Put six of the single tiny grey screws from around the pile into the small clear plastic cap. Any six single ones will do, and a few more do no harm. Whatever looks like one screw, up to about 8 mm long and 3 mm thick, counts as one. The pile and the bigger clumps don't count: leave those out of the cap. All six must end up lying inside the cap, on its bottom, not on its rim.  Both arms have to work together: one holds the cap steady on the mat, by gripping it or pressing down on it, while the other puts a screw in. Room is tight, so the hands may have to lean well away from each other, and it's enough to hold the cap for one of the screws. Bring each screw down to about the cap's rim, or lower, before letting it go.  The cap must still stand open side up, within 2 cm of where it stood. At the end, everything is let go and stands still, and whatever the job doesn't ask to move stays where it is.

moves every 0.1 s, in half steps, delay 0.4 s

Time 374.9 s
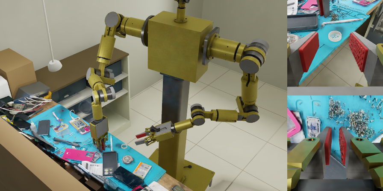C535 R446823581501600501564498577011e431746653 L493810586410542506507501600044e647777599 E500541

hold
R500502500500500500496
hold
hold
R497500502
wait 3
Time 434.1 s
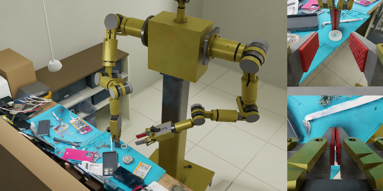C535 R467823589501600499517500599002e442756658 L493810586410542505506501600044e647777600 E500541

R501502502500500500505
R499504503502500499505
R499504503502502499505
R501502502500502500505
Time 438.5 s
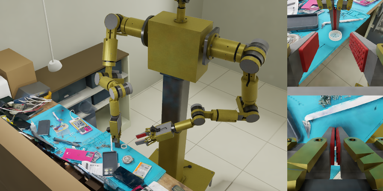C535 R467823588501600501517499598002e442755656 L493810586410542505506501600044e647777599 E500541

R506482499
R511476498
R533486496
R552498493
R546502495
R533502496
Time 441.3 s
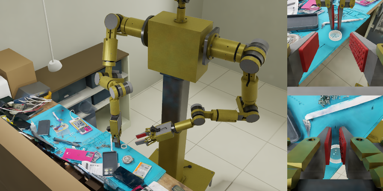C535 R467822589501600501517498598011e442755656 L493810586410542505506501600044e647777599 E500541

hold
hold
hold
hold
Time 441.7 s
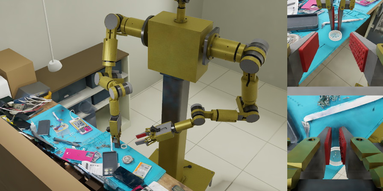C535 R466823589501600501517499599011e442755657 L493810586410542505506501600044e647777599 E500541

hold
R501502502
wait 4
R500502500500502500496
hold
hold
R498504504
R501500502500498500505
R500500500500500500505
R500500500500500500505
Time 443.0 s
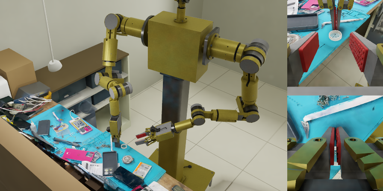C535 R467823589501600501518499598002e442755657 L493810586410542505506501600044e647777599 E500541

R500500500500500500505
R500500500500500500505
R500500500500500500505
R500496500500500500505
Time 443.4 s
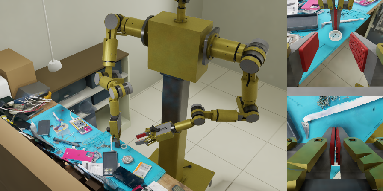C535 R466823589501600501517499598002e442755657 L493810586410542505506501600044e647777599 E500541

R500492500500500500505
R500482500
R500476500
R501486497
R501496497
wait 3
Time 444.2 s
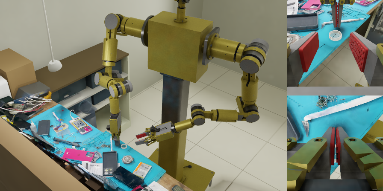C535 R467820589501600501517499599002e442755656 L493810586410542505506501600044e647777599 E500541

R500504500500500500510
R500508500500500500510
R502510499500500500507
R501510497
R499510498
R500510500
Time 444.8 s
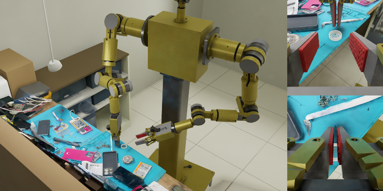C535 R467820589501600501517499599007e442754656 L493810586410542505506501600044e647777599 E500541

R500510500
R500508500
R500506500
R500504500
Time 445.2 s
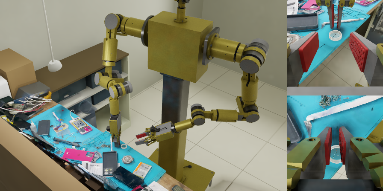C535 R467822589501600501518499598010e442755656 L493810586410542505506501600044e647777599 E500541

hold
hold
hold
hold
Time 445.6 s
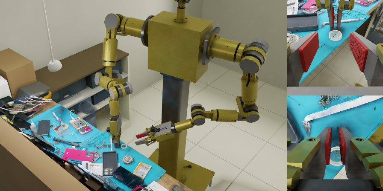C535 R467823589501600501518499598010e442755656 L493810586410542505506501600044e647777599 E500541

R500498500
R500494500
R499496503
R497500507
R498504504
R498506501
hold
R500502500
hold
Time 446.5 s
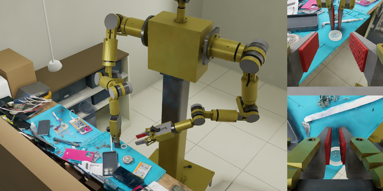C535 R466823589501600501518499598010e442755657 L493810586410542505506501600044e647777599 E500541

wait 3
R500502500500500500496
hold
R498502501
R499500503500500500505
R500500500500500500505
R500500500500500500505
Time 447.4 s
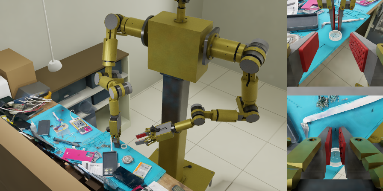C535 R466823589501600501518499598002e442755657 L493810586410542505506501600044e647777599 E500541

R500500500500500500505
R500500500500500500505
R500500500500500500505
R500500500500500500505
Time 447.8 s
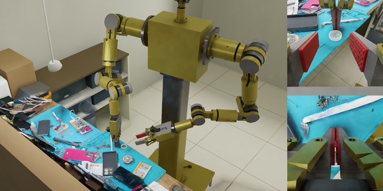C535 R466823589501600501518499598001e442755657 L493810586410542505506501600044e647777599 E500541

R500502500500500500505
R500502500500500500505
R500502500500500500505
R500502500500500500505
R500500500500500500505
R500500500500500500505
R501502502500500500505
R500502500500500500505
R500502500500500500505
R500502500500500500505
R500500500500500500505
R500500500500500500505
R500496500500500500505
R500492500500500500505
R504482500500500500505
R509472499500500500505
R532484492500500500505
R554498488500500500505
R547502492500498500505
R535504495500498500505
R517502497500500500505
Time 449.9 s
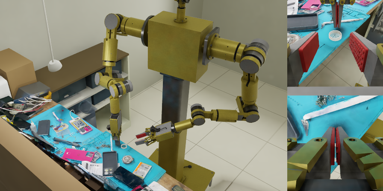C535 R469820589501600501518498598002e444755656 L493810586410542505506501600044e647777599 E500541

R504500500500500500505
R500500500500500500505
R502500499500500500505
R502502503500500500505
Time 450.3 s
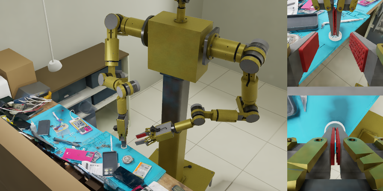C535 R476820588501600501517499599002e448754653 L493810586410542505506501600044e647777599 E500541

R500502507500500500505
R500502504500500500511
R500502500500500500511
R500500500500500500507
hold
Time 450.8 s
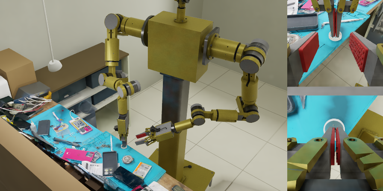C535 R477820588501600501517499599002e448754653 L493810586410542505506501600044e647777599 E500541

hold
hold
R498486501500496500495
R495472503500490500495
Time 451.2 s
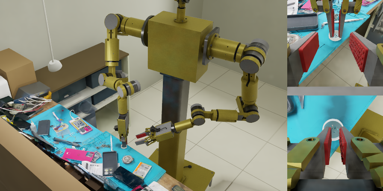C535 R477820588501600501517499599011e447754653 L493810586410542505506501600044e647777599 E500541

R479482511500456500500
R464494518500424500505
R453500520500416500506
R450500522500412500505e457500522
R449500525501410502505e466506526
R455502523500412500505
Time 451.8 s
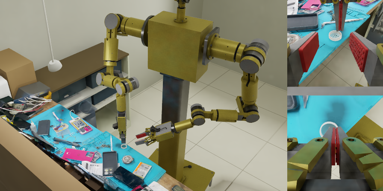C535 R473817591501600502484498599000e442753654 L493810586410542505506501600044e647777599 E500541

R453502522500412500505
R449500525501412502505e463500528
R454502521501420502505e482512528
R470506516501432497505
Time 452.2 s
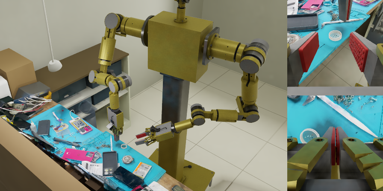C535 R465817595500600502429499571001e433752658 L493810586410542505506501600044e647777599 E500541

R477514512500462500505
R485520507501488502505e515524517
R495514503500496500505e525526510
R504504500499500498505
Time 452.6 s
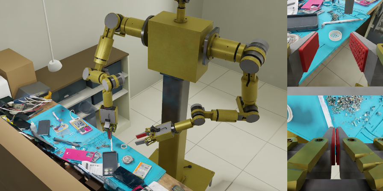C535 R455817600500600502400500506001e425751663 L493810586410542505506501600044e647777599 E500541

R502500499500500500505
R500500500500500500505
R500500500500500500505
R500502500500498500505
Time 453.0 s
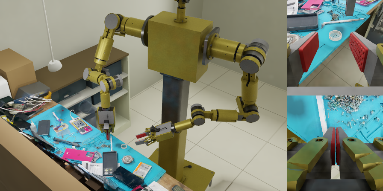C535 R453820601499600501400499500001e425753666 L493810586410542505506501600044e647777599 E500541

R500504500500496500505
R498506501500496500505
R498506501500496500505e517512504
R498506501500496500505e518514503
R504506500500496500505
R500504500500496500505
R500504500500496500505
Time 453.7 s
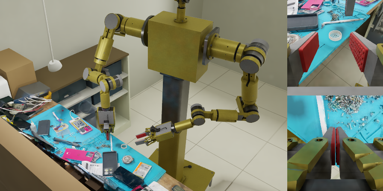C535 R452820600499600500400499497001e425753666 L493810586410542505506501600044e647777599 E500541

R500506500500498500505
R500506500500498500505
R500506500500498500505
R500504500500498500505
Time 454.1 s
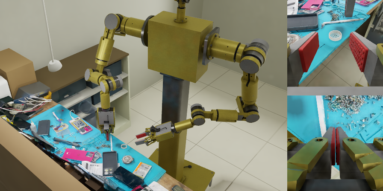C535 R453821600499600501400499495001e427755666 L493810586410542505506501600044e647777599 E500541

R498504501500498500505
R498506501500498500505
R502504499500500500505
R504502500500500500505
